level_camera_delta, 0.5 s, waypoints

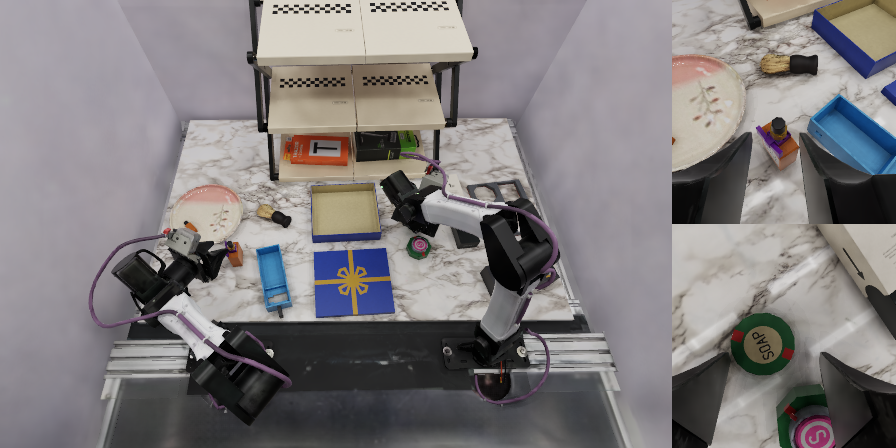R 232 894 534, 39 75 53, 85 -8 -52, 71. L -289 797 403, 46 17 87, 89 -2 -46, 37. Camera 929, 0 86 51, 100 0 0

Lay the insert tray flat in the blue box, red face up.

R620440500475453511501 L500500500500500500499
